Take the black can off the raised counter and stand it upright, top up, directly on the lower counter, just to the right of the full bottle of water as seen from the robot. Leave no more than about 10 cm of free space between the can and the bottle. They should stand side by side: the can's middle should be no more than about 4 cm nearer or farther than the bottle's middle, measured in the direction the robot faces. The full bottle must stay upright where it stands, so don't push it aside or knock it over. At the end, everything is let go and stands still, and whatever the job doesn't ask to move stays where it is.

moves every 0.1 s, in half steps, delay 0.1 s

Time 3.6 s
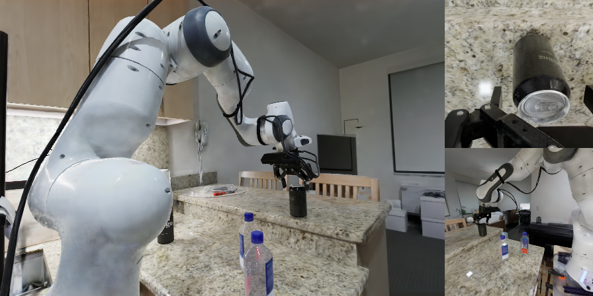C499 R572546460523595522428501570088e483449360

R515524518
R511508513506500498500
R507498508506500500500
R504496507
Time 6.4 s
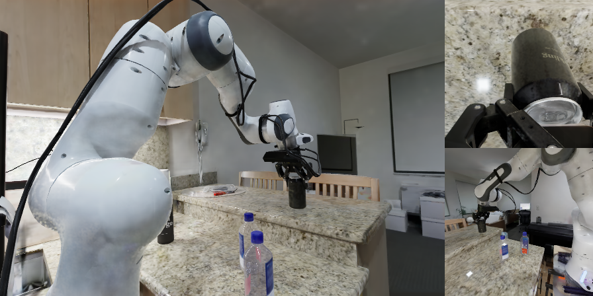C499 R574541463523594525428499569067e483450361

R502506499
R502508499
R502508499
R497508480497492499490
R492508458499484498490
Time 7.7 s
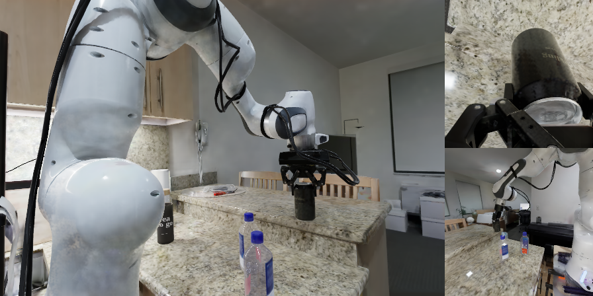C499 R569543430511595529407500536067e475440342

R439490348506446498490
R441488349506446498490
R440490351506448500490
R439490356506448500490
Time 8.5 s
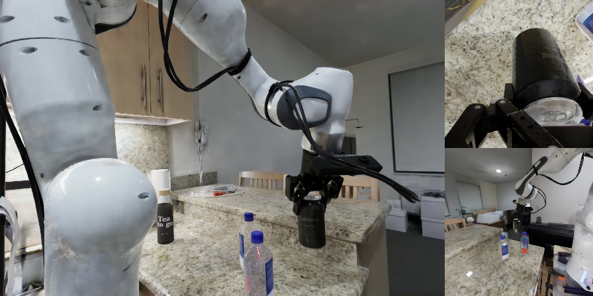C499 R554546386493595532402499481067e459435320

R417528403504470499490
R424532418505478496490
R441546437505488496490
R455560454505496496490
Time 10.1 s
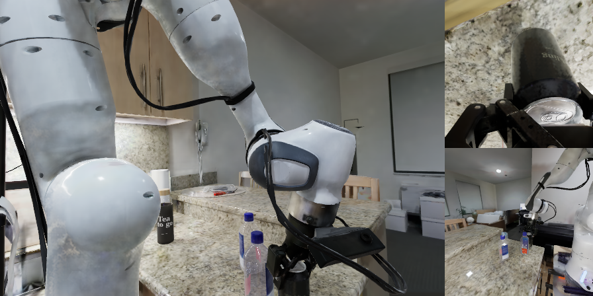C499 R535576366485594531407498462067e463435319

R516512503501506496490
R513512502501504497490
R513510502501504497490
R515508501503506495490
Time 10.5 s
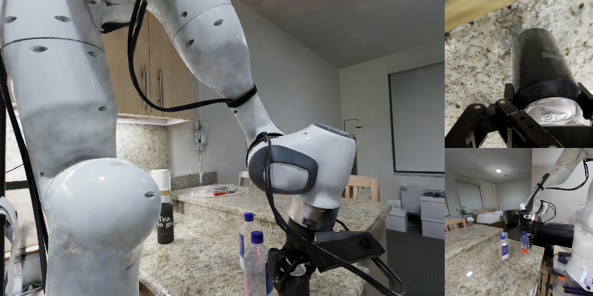C499 R535578366485594531407498462067e464435320

R518508503503506495490
R518506503503506495490
R515506501501504496490
R515508501501504496490
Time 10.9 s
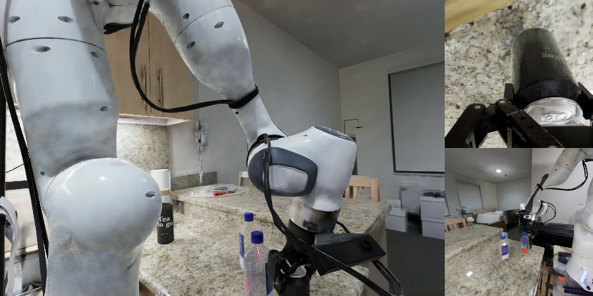C499 R535579367486594532407498462067e465435321

R515508501501504496490
R515508501501506496490
R515508499499506496490
R515508499499506496490
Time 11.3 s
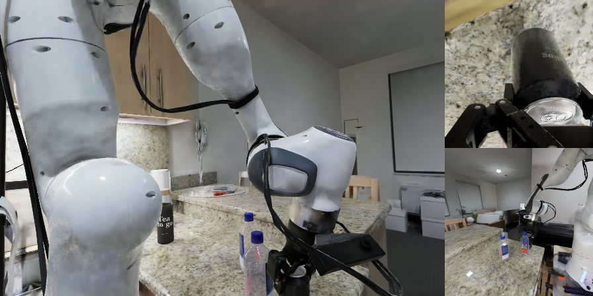C499 R536579367486594532407499462067e465435321

R515508499499506496490
R512506498
R509506497
R505506496
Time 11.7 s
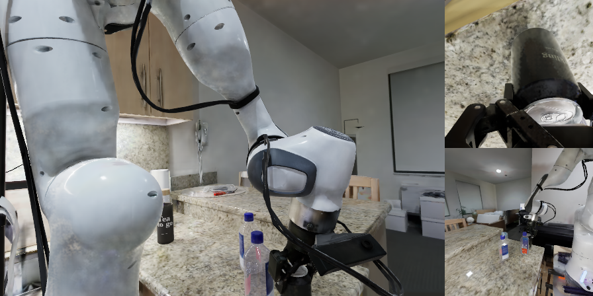C499 R537579367488594532407500464067e465435321

R503506497
R503506497
R503506497
R501506496498500501521
R501506496498500501521
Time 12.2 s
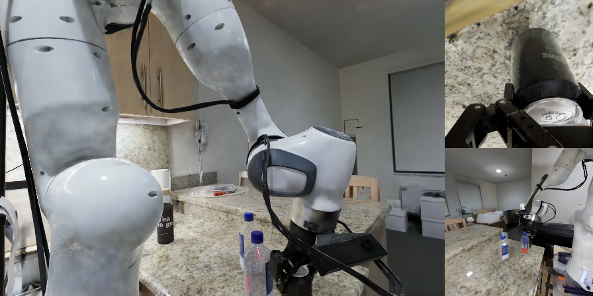C499 R537579367488594532407501464067e465435321

R501506496498500501521
R499504498499500503513
R501480496
R506456492
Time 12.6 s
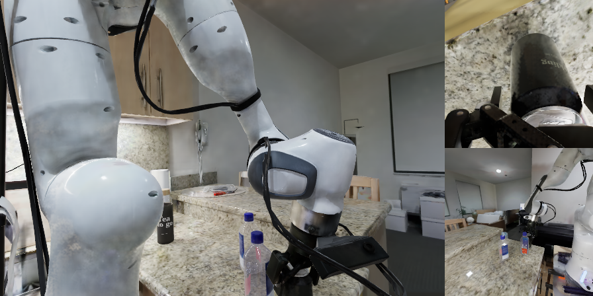C499 R538580366488594531406500465088e466435322

R506424479
R503394470
R501380466
R497378465504502501500
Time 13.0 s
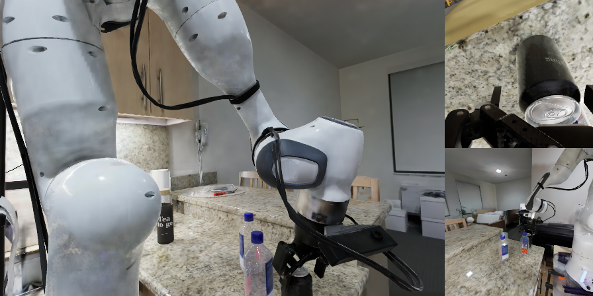C499 R541571363488595530407500464088e461435317

R490396470
R485418473
R483446480
R482468485
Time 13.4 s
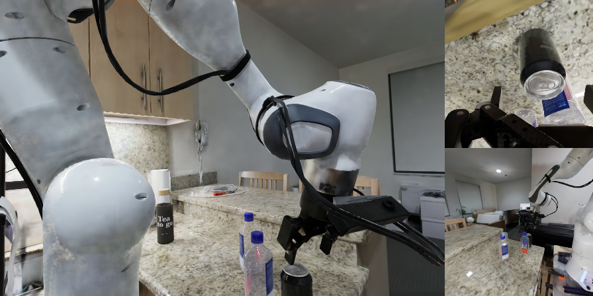C499 R542560361489594533407502464088e453435310

R484480489
R484486489
R484488489
R484488489
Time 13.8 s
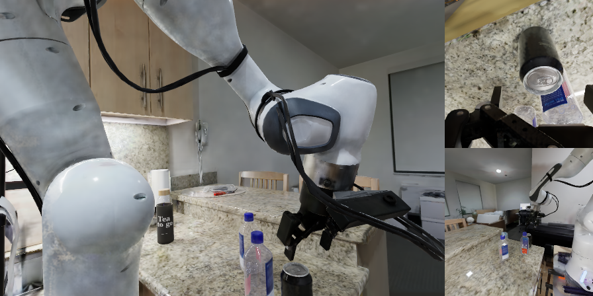C499 R542559360489594533407502464088e451436309

R487486492
R492488494
R495492497
R496496499
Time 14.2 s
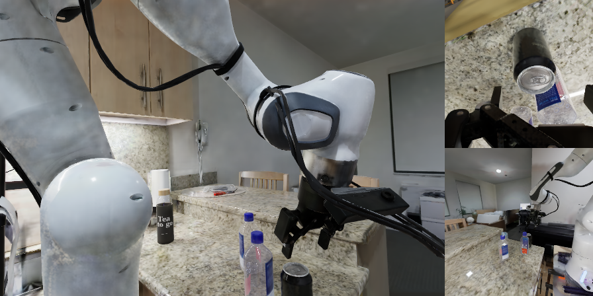C499 R541557359488594531407500464088e449436309

hold
R498504501
R498506501
R497506499
R500506500
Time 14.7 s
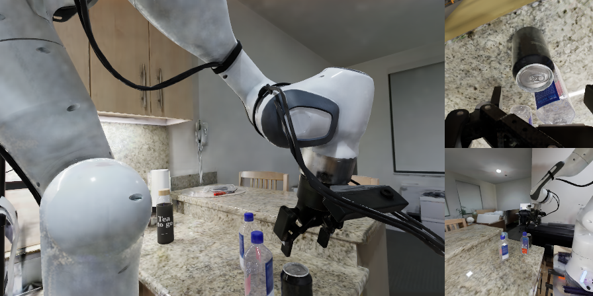C499 R540557359488594531407500464088e449436308

R500504500
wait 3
R504502501
R504502501
R504502501
R504502501
hold
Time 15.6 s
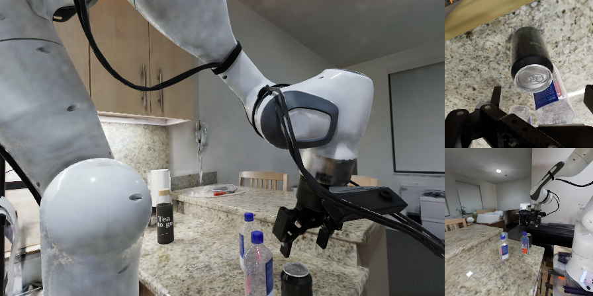C499 R540557359488594531407500464088e449436308

hold
hold
hold
hold
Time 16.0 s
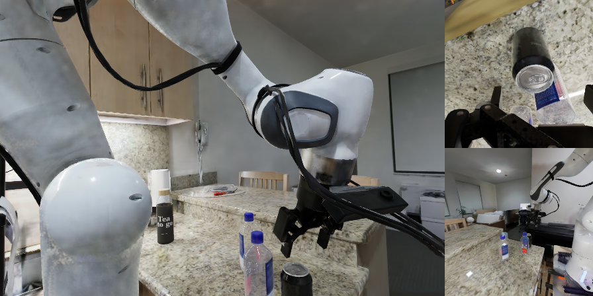C499 R540557359488594531406500465088e449436308

hold
hold
hold
hold
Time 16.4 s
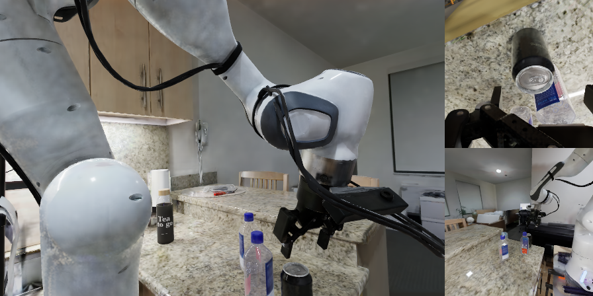C499 R540557359488594531406500465088e449436308

hold
hold
hold
hold
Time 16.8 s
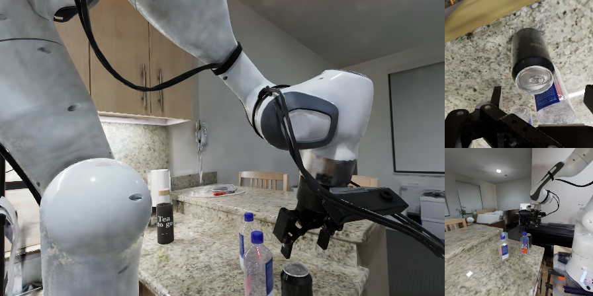C499 R540557359488594531406500465088e449436308

hold
hold
hold
hold
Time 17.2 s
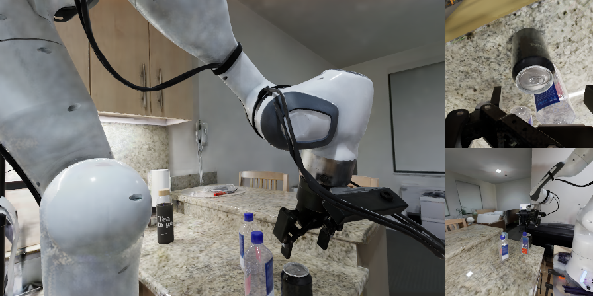C499 R540557359488594531406500465088e449436308

done
